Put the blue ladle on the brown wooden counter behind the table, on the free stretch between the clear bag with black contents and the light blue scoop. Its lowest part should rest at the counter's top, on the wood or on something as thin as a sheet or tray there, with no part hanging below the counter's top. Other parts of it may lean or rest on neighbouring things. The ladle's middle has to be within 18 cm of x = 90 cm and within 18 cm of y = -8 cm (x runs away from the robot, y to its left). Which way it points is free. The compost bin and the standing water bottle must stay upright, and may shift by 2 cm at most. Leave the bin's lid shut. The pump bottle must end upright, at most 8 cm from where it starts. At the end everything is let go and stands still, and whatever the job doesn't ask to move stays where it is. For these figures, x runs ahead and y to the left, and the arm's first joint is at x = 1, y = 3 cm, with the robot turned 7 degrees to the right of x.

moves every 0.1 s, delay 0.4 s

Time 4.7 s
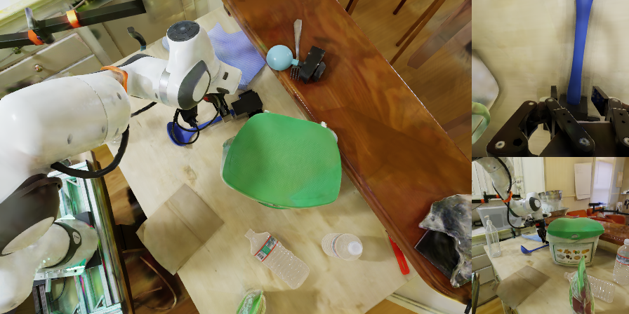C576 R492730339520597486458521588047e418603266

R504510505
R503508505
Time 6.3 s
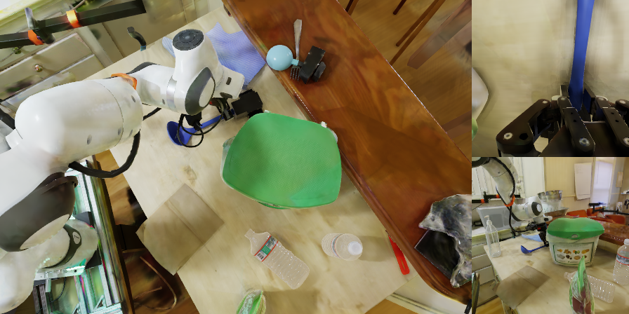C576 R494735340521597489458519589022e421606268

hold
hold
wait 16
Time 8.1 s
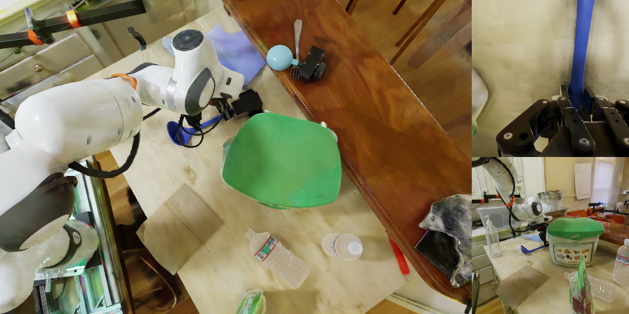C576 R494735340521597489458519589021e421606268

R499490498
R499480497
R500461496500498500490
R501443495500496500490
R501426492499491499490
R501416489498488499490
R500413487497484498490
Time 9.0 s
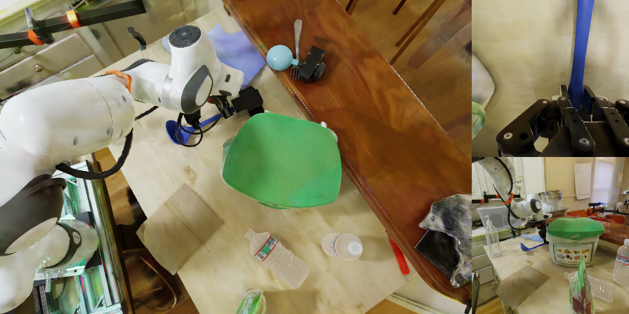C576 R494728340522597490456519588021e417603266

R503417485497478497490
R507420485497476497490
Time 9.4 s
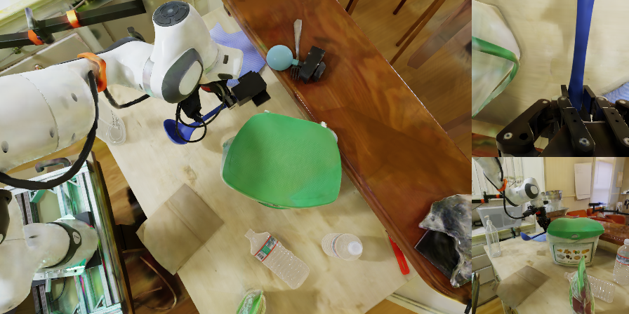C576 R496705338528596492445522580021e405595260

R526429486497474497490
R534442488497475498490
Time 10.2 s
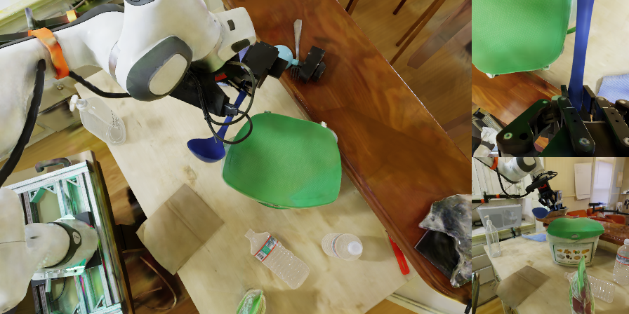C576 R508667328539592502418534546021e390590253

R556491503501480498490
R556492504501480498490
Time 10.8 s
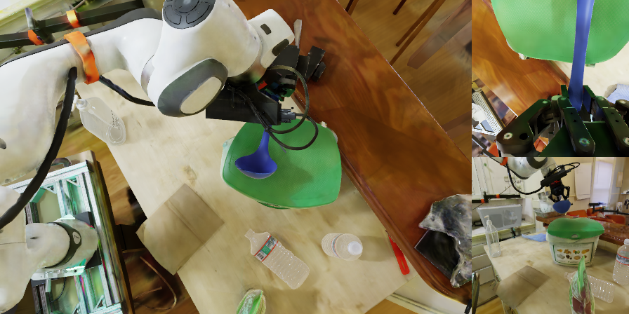C576 R525663323541591508410539522021e398591253

R560501503502481497490
R561502503502481497490
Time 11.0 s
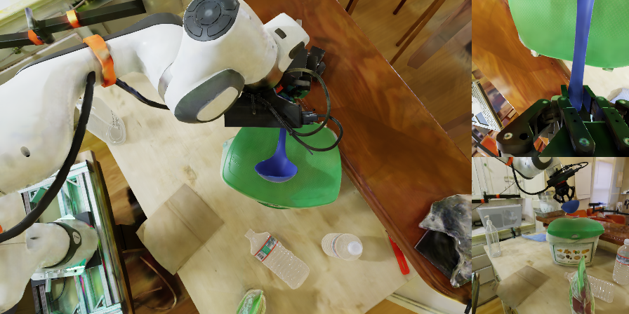C576 R532663321541590511409540514021e403593253

R548499505503485498490
R548500505504486498490
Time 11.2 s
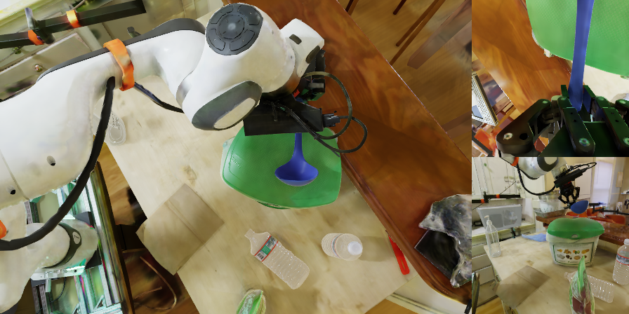C576 R538664320541590514409541506021e408595253

R549501504504485498490
R554503503504484497490
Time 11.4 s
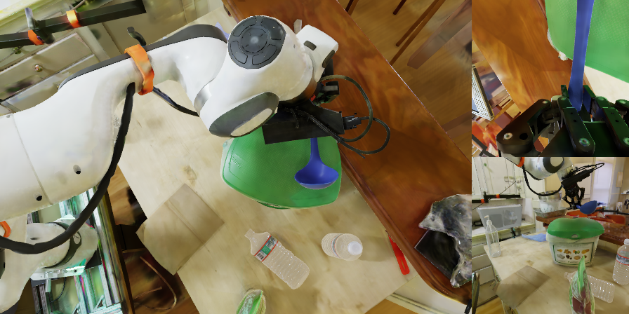C576 R545666319541590516409542498021e413597253

R544501504504487498490
R545505503504488498490
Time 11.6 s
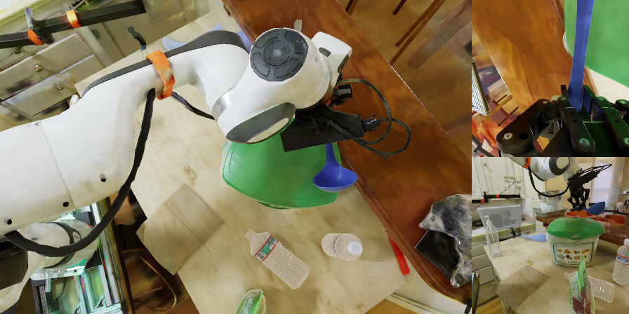C576 R551668318541590518410543491021e418600253

R546507502504487499490
R550509501504486498490
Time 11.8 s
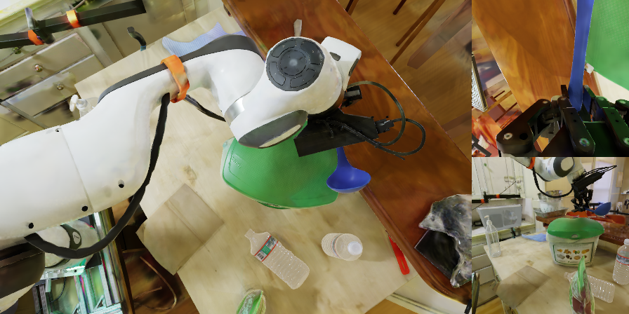C576 R556669317541589520411544486021e422602253

R541505501504489499490
R541509500504489500490
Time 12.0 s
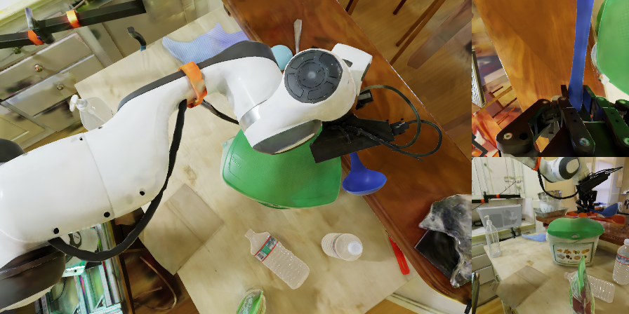C576 R562671316541589522413545481021e427606253

R542512499504489500490
R543514499504489500490
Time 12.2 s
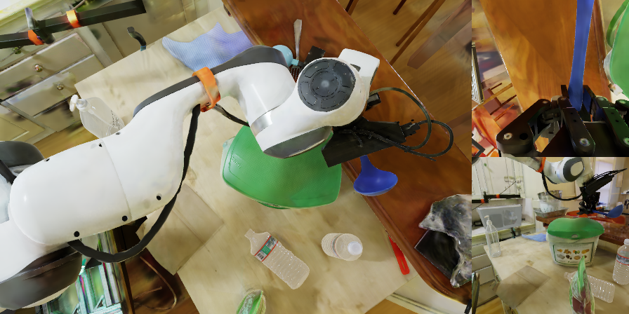C576 R567673316541588524415546476021e431609253

R537511499504491500490
R533512499504493500490
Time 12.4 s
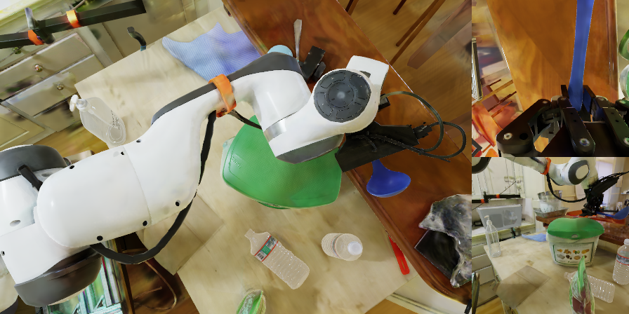C576 R572675315541588525416547472021e436614253

R528511499504495500490
R524510500504496500490
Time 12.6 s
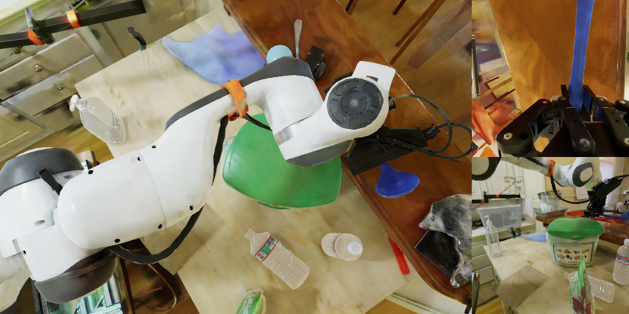C576 R577678315540588527418547468021e440618253

R520508500503497500490
R517506501503497500490
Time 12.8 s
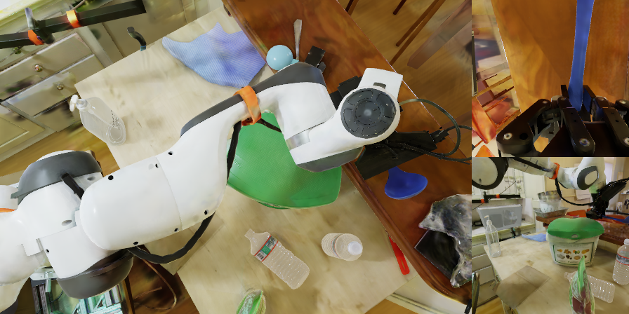C576 R581681314539588528419547465021e444623253

R515504500502497500490
R514503499502498500490
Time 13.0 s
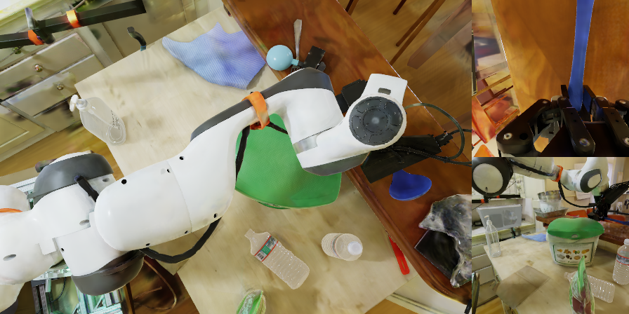C576 R584684313538588529419547465021e446627253

R513502498
R513503498
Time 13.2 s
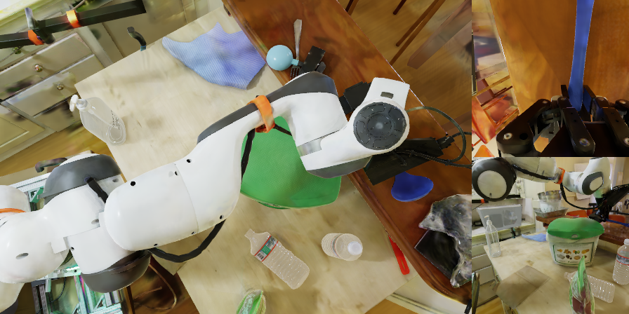C576 R586686313538587530419548465021e448631254

R512503497
R511501497
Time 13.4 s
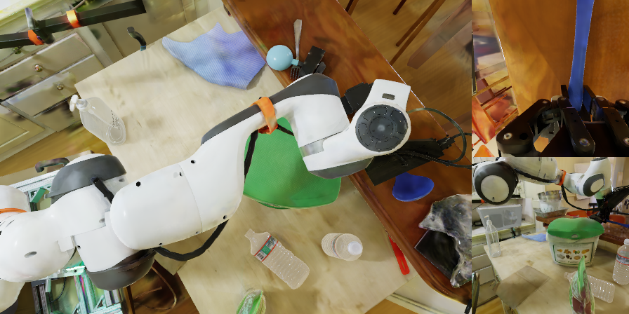C576 R587688313538587531420548464021e449633254

R509499497
R508497496
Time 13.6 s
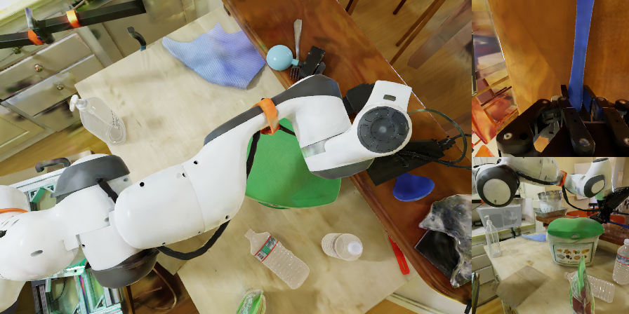C576 R588689314538587531419548465021e450634255

R506496496
R506495496
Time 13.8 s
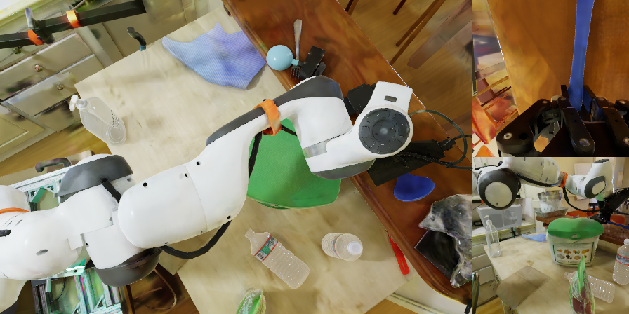C576 R589690314538587531419548465021e450636255

R505495496
R506494497
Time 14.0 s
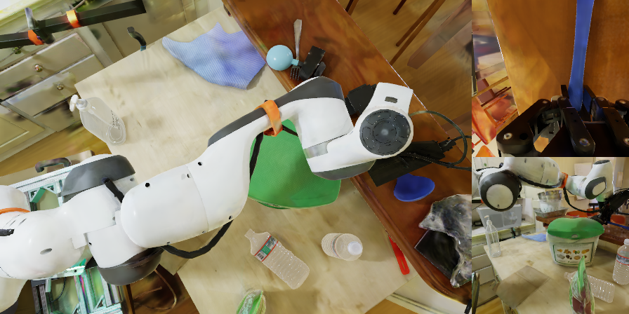C576 R590690314538587531419548465021e451637255

R507493498
R505492499
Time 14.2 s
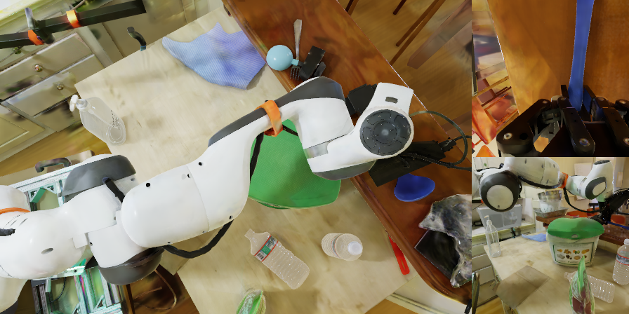C576 R590691314538587531419548465021e451638255

R503493500
R501495501
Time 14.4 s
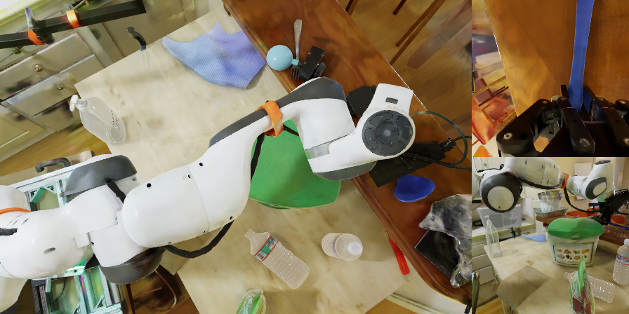C576 R590691313537588531419547464021e451638256

R499497502
R499499502
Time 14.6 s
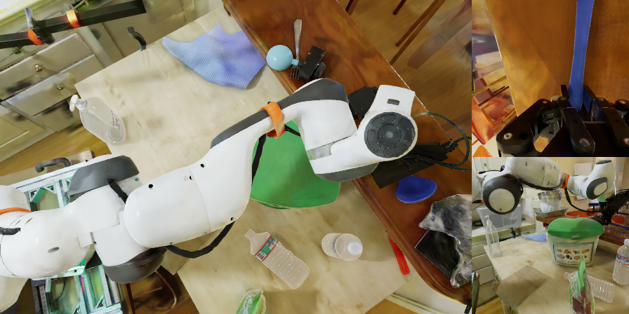C576 R590691313537587531420547463021e452640256

hold
hold
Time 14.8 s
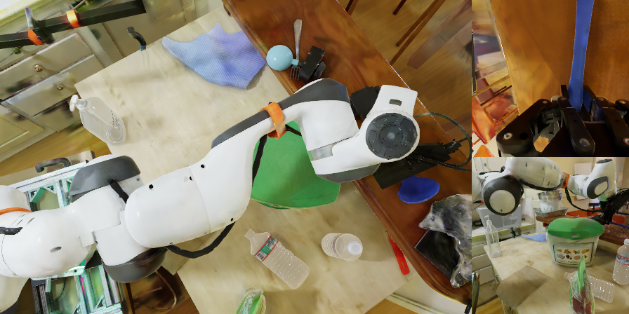C576 R591690312538587532420548464021e452640256

hold
hold
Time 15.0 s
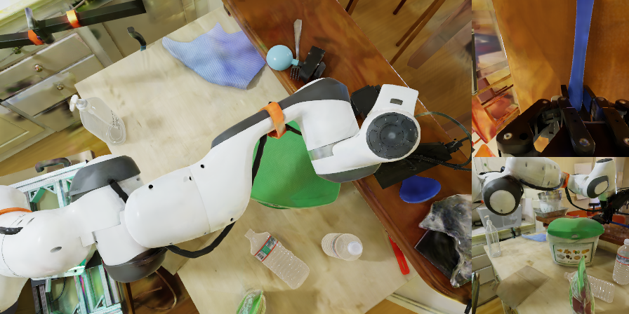C576 R591689313538587532420548464021e452640256

hold
hold
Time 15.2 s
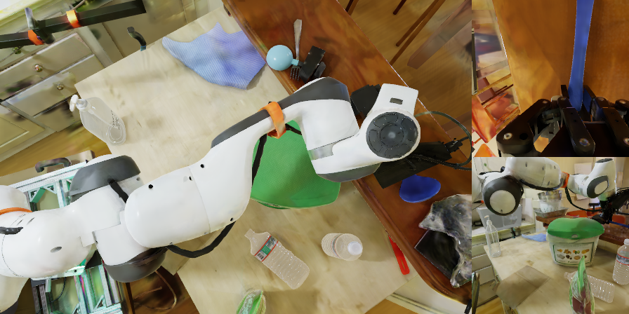C576 R591689313538587532420548464021e452640256

R499503500
R499506500
R499507499
R500509499
R500510499
R500509499
R500509499
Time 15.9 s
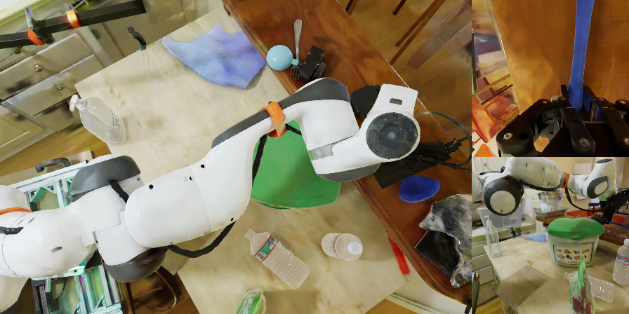C576 R591690313538587532420548464021e452641256

R501509499
R501508499
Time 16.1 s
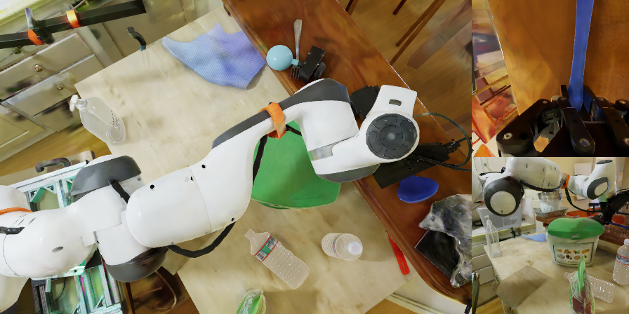C576 R591691313537587532420548464021e452641256

R502509498
R501511498
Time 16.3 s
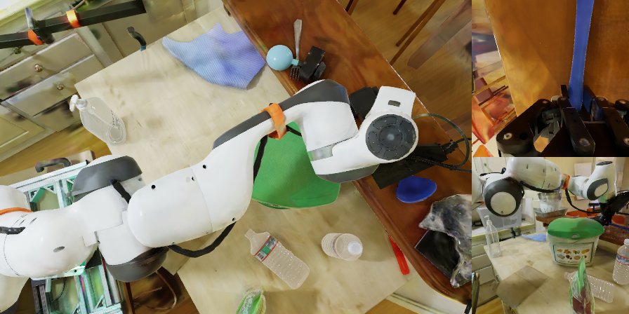C576 R591692313537587532420547464021e452641256

R501512498
R501515498
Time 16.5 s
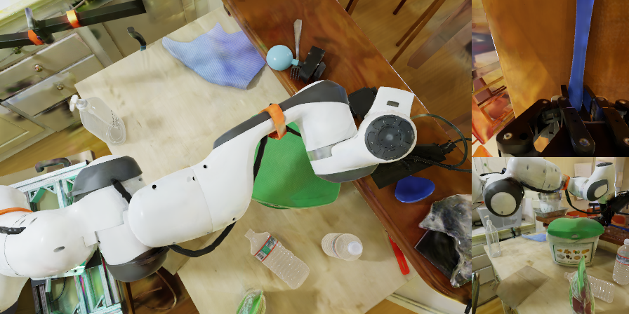C576 R591693313536587532419547464021e453641256

R500517497
R500518497
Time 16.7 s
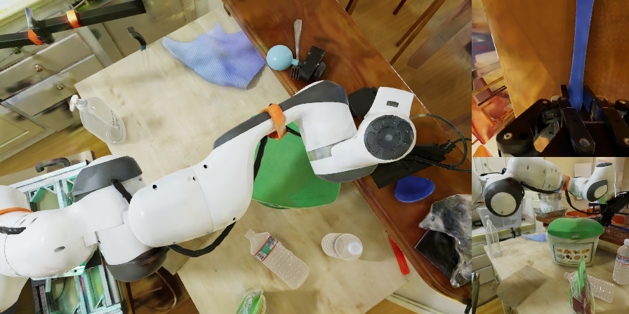C576 R591694313537587532420547464021e453641256

R500500500
R500500500
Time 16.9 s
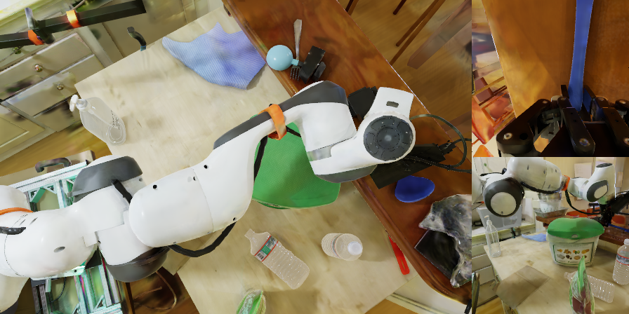C576 R591694314537587533420548464021e453641256

hold
hold
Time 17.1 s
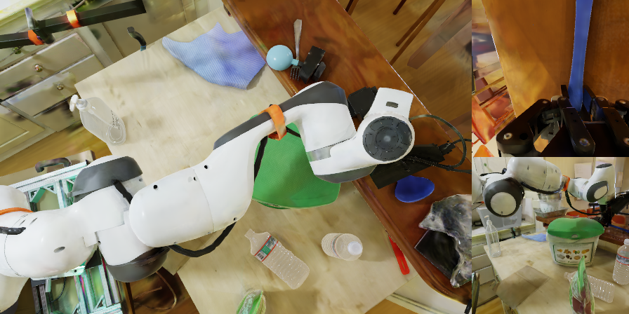C576 R591694314537587533420548464021e453641256

R500500500500500500518
R500499500500500500518
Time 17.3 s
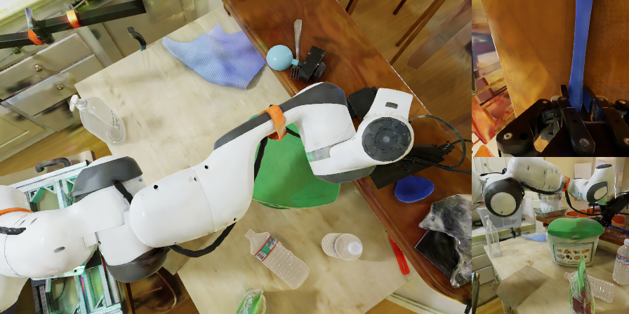C576 R591694314538587533420548465021e453641256

R500499500500500500518
R500499500500500500510
hold
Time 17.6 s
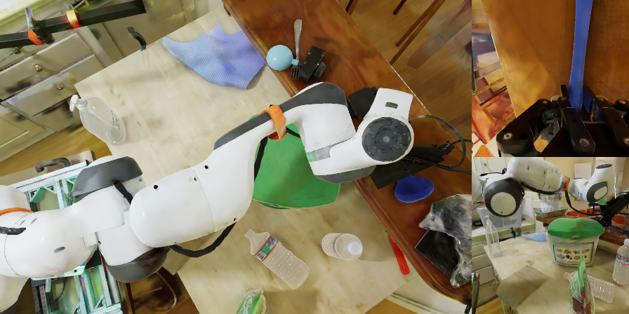C576 R591694314538587533420548465021e453641256

hold
R497491498
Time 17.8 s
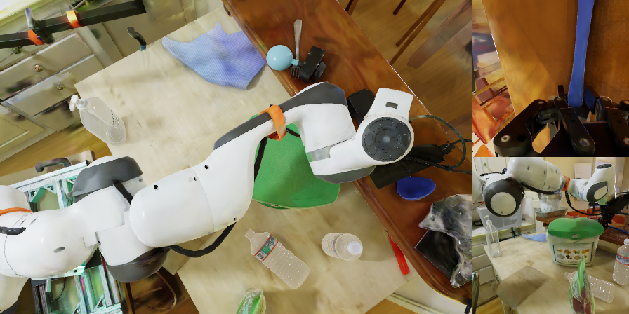C576 R591694314538587533420548465034e453641256

R495482496
R489460491500500501510
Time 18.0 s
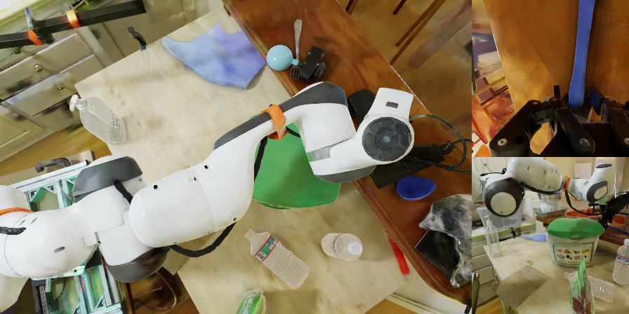C576 R592694314538586533420548465039e453641256

R482442485500500501510
R475429479500500501517
R469425474499500502510
R471449478498500502508
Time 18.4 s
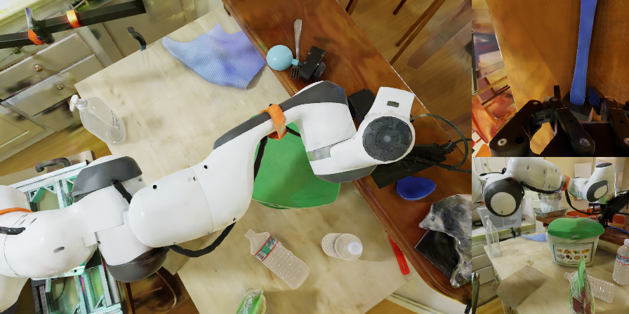C576 R592692314538586533420549465041e452641256

R477475485498500503500
R483497492498500503500
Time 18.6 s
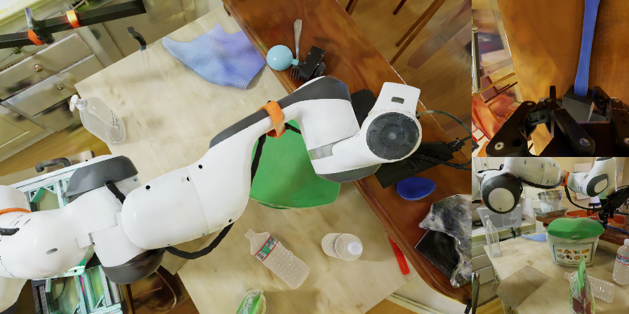C576 R591684313539586534421550465051e451637255

R489509495
R492510496
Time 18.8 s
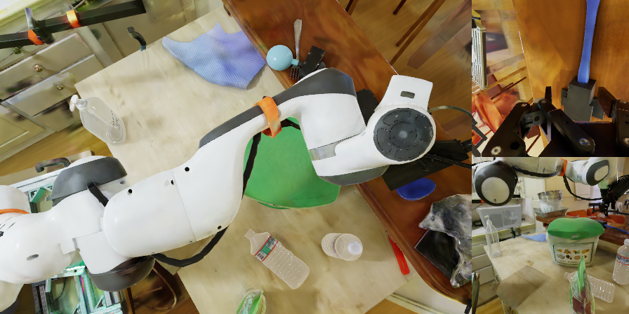C576 R588671310540585534421550465060e448631253

R493506495
R494502495
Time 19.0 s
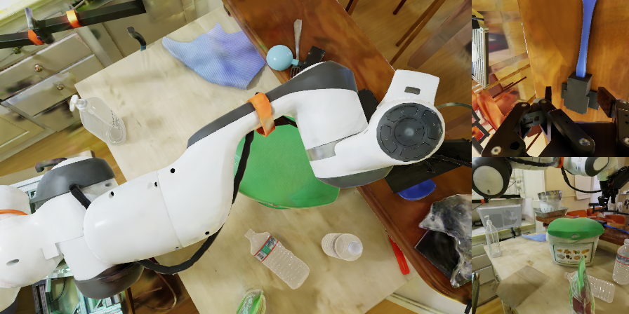C576 R586665308539586533421550465060e446627252

R495501497
R497500499
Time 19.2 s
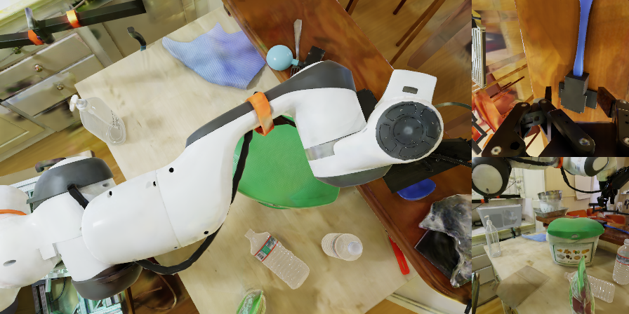C576 R585667308538586533420549464060e446627252

hold
R500501502
